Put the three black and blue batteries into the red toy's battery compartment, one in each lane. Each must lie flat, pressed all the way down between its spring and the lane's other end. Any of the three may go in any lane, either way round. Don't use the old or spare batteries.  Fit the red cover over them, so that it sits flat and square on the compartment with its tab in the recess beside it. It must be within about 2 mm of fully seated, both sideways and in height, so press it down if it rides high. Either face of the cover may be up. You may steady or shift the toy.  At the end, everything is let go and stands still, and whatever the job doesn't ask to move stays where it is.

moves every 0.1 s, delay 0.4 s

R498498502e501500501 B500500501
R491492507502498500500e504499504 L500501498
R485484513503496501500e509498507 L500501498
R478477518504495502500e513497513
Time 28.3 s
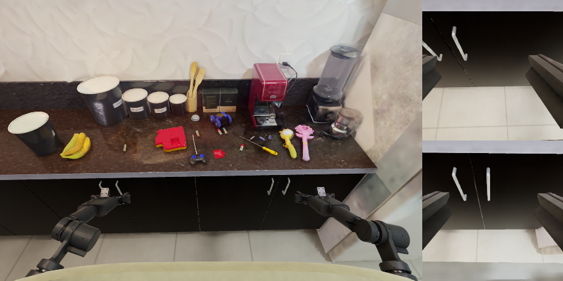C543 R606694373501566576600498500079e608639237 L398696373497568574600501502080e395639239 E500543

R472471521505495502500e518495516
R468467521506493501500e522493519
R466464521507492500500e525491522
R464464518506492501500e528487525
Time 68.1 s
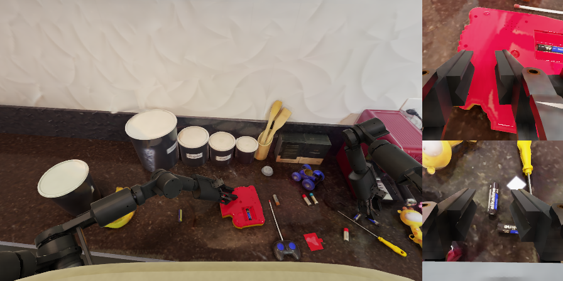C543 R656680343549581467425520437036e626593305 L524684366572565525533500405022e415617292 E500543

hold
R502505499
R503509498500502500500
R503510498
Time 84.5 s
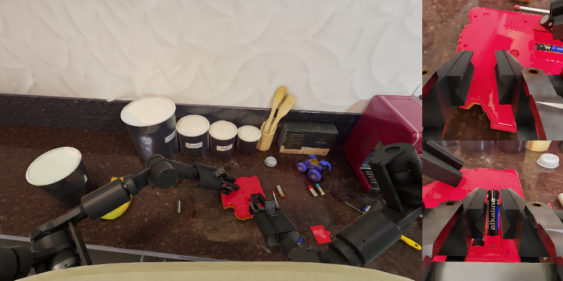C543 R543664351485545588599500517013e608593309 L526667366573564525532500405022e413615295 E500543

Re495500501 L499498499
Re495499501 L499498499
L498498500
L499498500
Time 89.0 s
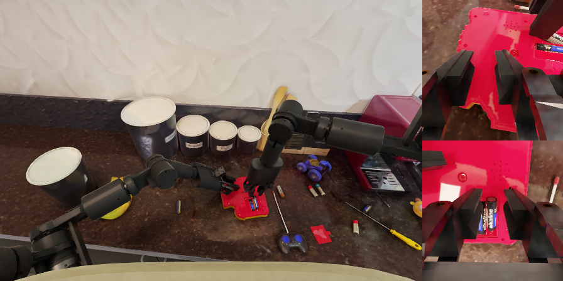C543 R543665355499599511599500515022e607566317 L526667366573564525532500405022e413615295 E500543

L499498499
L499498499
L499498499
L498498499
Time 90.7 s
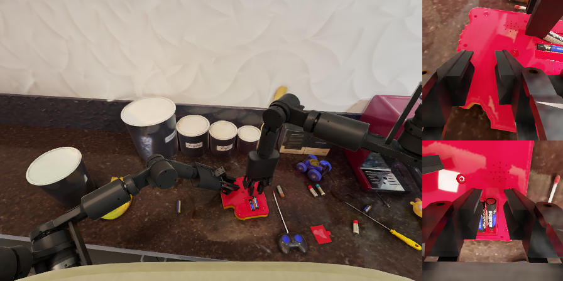C543 R543665356500600500599499515017e600567317 L526667366573564525532500405022e413615295 E500543

L498498500
R499503500 L499498499
R499506499 L499498499
R499506498500499500500 L499498499
R499504499 L499498499
R500503498 L499498500
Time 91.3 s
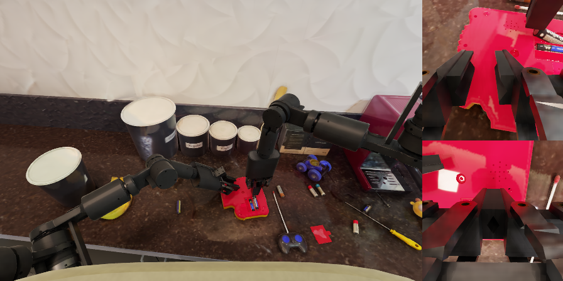C543 R543665356501600500599499515000e600567317 L526667366573564525532500405022e413615295 E500543

R501503497 L499497499
R501504497 L499498499
R501504497 L498498499
R502504496 L499497499
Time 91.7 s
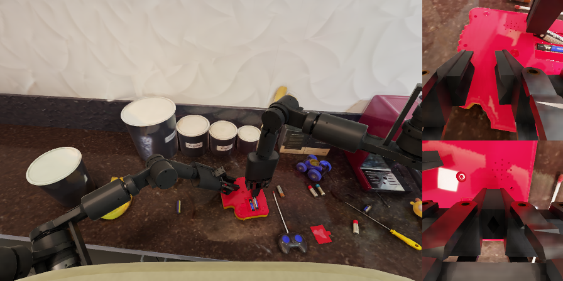C543 R542666355501600500599499516000e599568317 L526667366573564525532500405022e413615295 E500543

R502503497 L499498500
R501503497 L499498500
R501503495 L499498499
R501503494 L499498499
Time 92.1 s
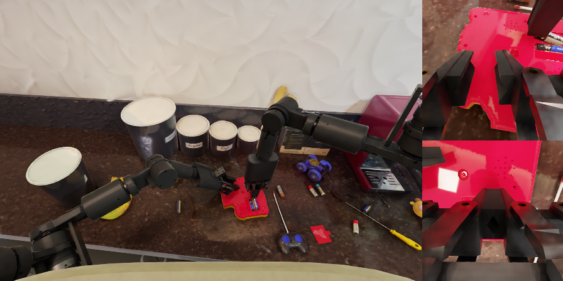C543 R542667355500600501599500516000e600568317 L526667366573564525532500405022e413616295 E500543

R501502495 L499497500
R501502496 L499498499
R501502497 L499498499
R500501498 L498497500
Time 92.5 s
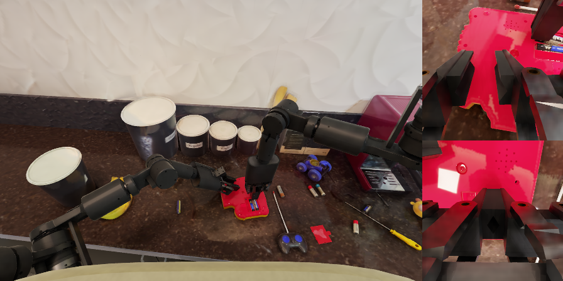C543 R542668353500600501599500516000e601569317 L526667366573564525532500405022e413615295 E500543

L498498499
L499498499
L499497500
L499498499
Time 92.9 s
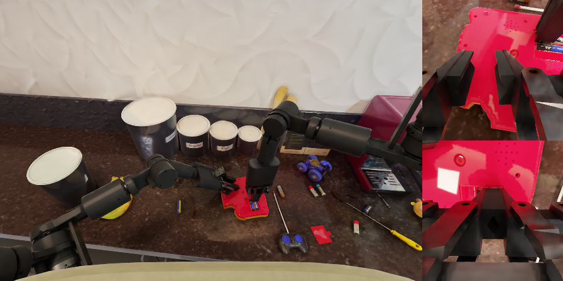C543 R542668351500600500599500516000e602569317 L526667366573564525532500405022e413615295 E500543

L499498499
L499498500
L499498499
L499498499
L499498500
L499497499
L499497499
L499498500
R497499499 L499498499
R494498498 L499498499
R494498498 L499498499
R498502499 L498498499
R500505500 L499498500
R500506501 L499498499
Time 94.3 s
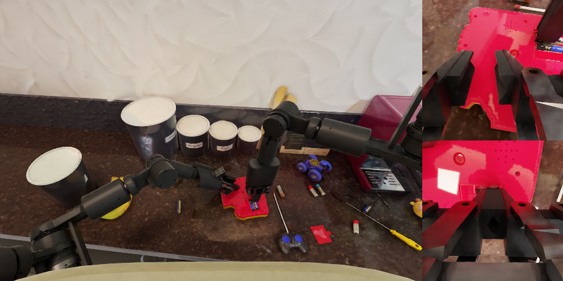C543 R542668351500600500599500516000e602569317 L526667366573564525532500405022e413615295 E500543

R500504500 L499497499
R500504500 L499498500
R500505500 L499498499
R500504500 L499498499
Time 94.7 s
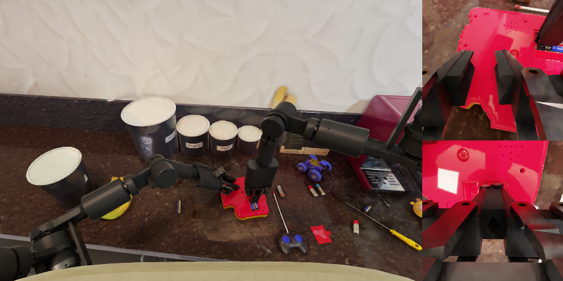C543 R541669350500600500599500516000e601569317 L526667366573564525532500405022e413615295 E500543

R500502501 L499498500
L499497499
R500495500 L499498499
R500489500500501500500 L499498499
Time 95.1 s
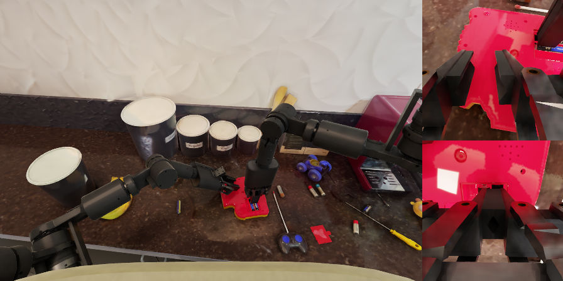C543 R542670350501600500599499515000e601570317 L526667366573564525532500405022e413615295 E500543

R500491500 L499497499
R500496501 L499498499
L499498499
L499498500
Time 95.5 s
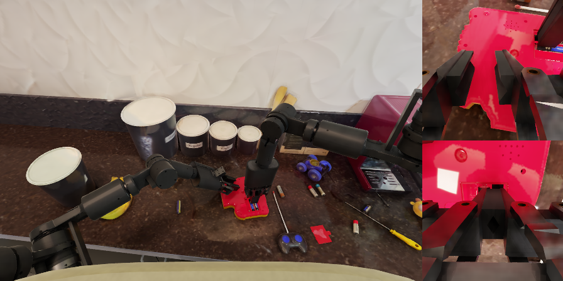C543 R541669350501600500599499515000e601570317 L526667366573564525532500405022e413615295 E500543

L499498499
L499498499
L499498499
L499497499
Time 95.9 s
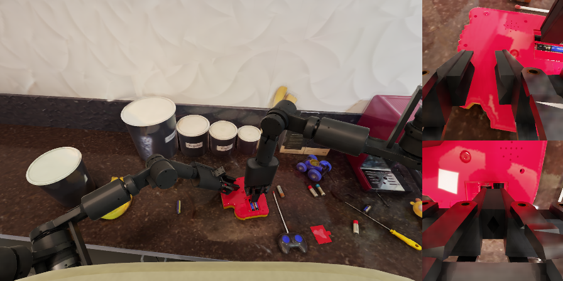C543 R541667350501600500599499515000e601568317 L526667366573564525532500405022e413615295 E500543

L498498500
L498498499
L499497499
L499498499
L499498499
L499498499
R502495500500500500536 L499498499
R504490500500500500536 L499497499
R504488501500500500530 L499498499
R504489501500500500510 L499498500
R502495500 L499498499
L499498499
L499498499
L499498499
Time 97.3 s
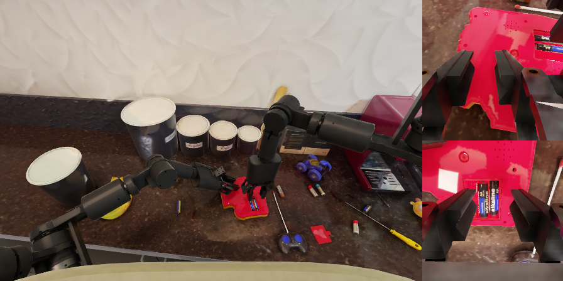C543 R542663350501600500599499515036e603566317 L526667366573564525532500405022e413616295 E500543

L499497500
L499497499
L499498499
L499498499
L499498499
L499498499
L499498499
L499498500
L499498499
R506500505501500501500e507501500 L499497499
R520499517502501502500e520501498 L499497499
R540497532503502503500e534501496 L499498499
R560494543505503504500e547500492 L499498499
R579491549507503504500e557499486 L499498499
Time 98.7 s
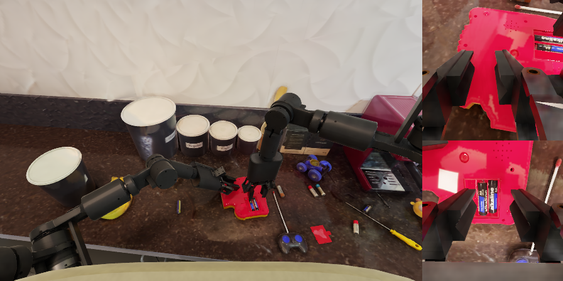C543 R543662350500600500599500515036e605565317 L526667366573564525532500405022e413615295 E500543

R596488550509504503500e563499479 L499498499
R605484544510505502500e562498474 L499498500
R613482536510505500500e559496469 L499498500
R611481526510505498500e552496467 L499497499
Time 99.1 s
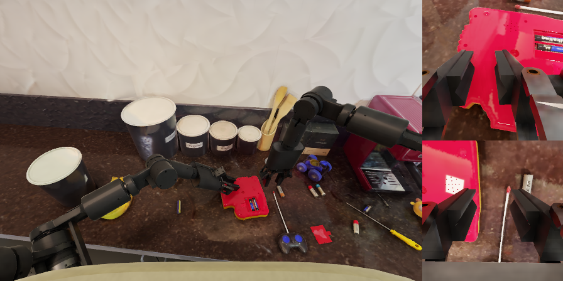C543 R563659365495600506599504514036e620565315 L526667366573564525532500405022e413615295 E500543

R598482516509505497500e542496468 L498498499
R575485508507503497500e530496475 L499498499
R547491503504502498500e517498484 L499498499
R518497501e505500495 L499498499
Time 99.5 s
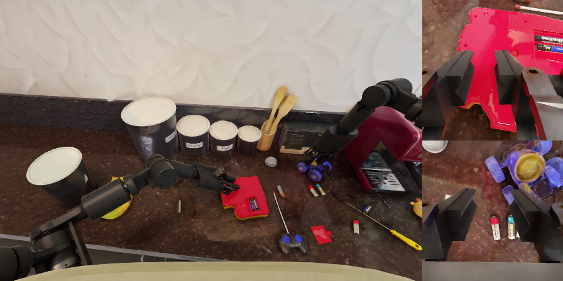C543 R602653382494598519599505510036e643564305 L526667366573564525532500405022e413615295 E500543

R503500500 L499497499
L499498499
L499498499
L499497499
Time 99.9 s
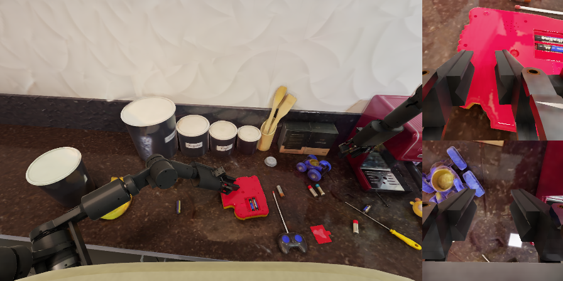C543 R635647387499596529600500505036e657562294 L526667366573564525532500405022e413615295 E500543

L499498499
L499498499
L499498499
L499498499
L499497499
L499498499
L499498499
L499498499
L499498499
R499506503500500500465 L499497499
R499511506500500500465 L499498499
R500513507500500500477 L499498499
R500513507 L499498499
R499513506 L499498499
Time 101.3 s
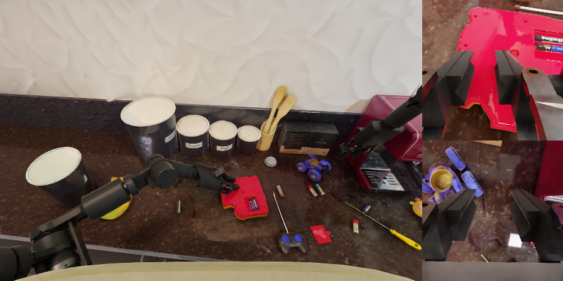C543 R635647387499595530600500505030e657562294 L526667366573564525532500405022e413615295 E500543

R498513506 L499497499
R499509505 L499498500
R500509505 L499498499
R500512506 L499497499
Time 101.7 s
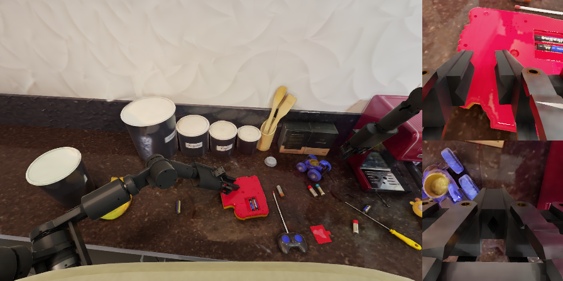C543 R635652390499595530600500505000e655565296 L526667366573564525532500405022e413615295 E500543

R499514506 L499498499
R499513506 L499498499
R500513506 L499497499
R499513506 L499498499
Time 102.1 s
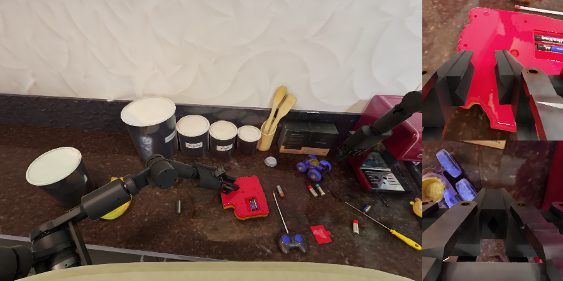C543 R635655392498595530600500506000e653567298 L526667366573564525532500405022e413615295 E500543

R499509504 L499498499
R499509502 L499497499
R500513502 L499498499
R499515502 L499498499
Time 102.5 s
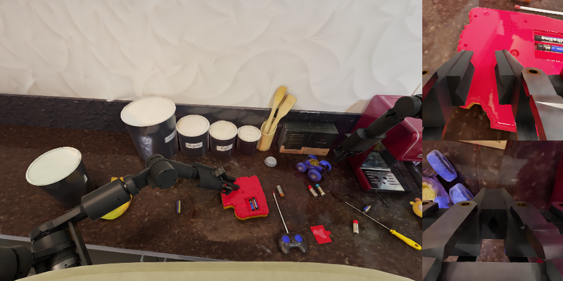C543 R635662395499595530600500506000e649570300 L526667366573564525532500405022e413615295 E500543

R499514502 L499497500
R499513502 L499498499
R499509501 L499498499
R498504496 L499498500
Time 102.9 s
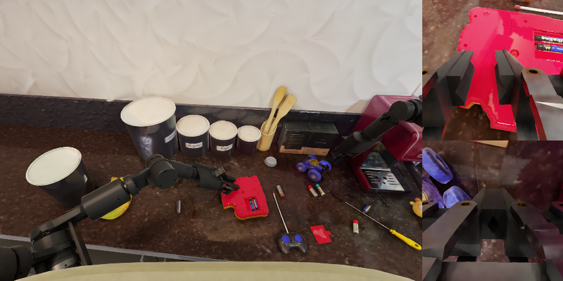C543 R635666396499595530600500506000e647572302 L526667366573564525532500405022e413615295 E500543

R497502492 L499498499
R496501494 L499497499
R497501495 L499498499
R496501495 L499498499
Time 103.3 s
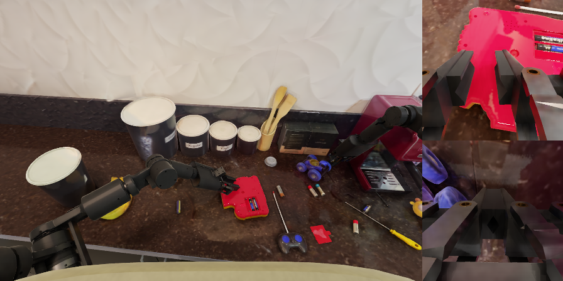C543 R634670396498595530600500506000e645574302 L526667366573564525532500405022e413615295 E500543

R496501495 L499498499
R497501495 L499498499
R497501495 L499497499
R497501496 L499497499
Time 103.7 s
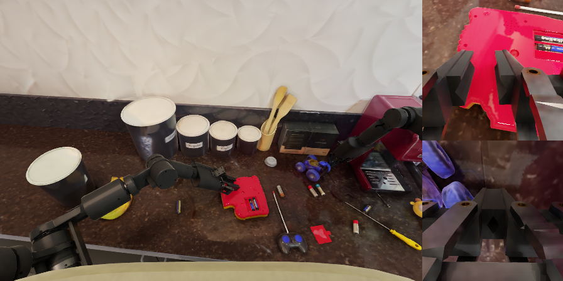C543 R632670394498595530600500506000e647574301 L526667366573564525532500405022e413615295 E500543

R497501497 L499498499
R497500497 L499498499
R498500496 L499497499
R498501496 L499498499
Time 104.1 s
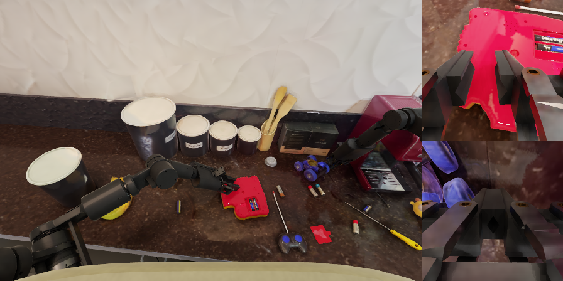C543 R630670392498595530600500506000e649574300 L526667366573564525532500405022e413615295 E500543

R498501497 L499498499
R498501497 L499498499
R497501497 L499498499
R497501497 L499497500
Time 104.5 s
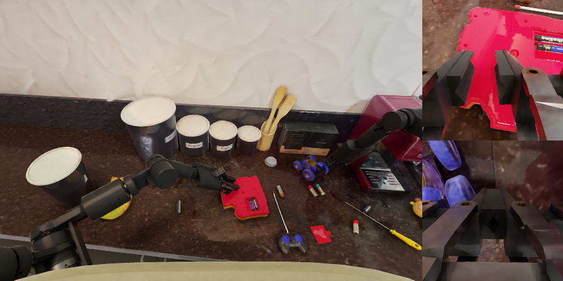C543 R629670391498595530600500506000e650574299 L526667366573564525532500405022e413615295 E500543

R498501496 L499498499
R498500497 L499498499
R498500497 L499498500
R499501498 L499498499
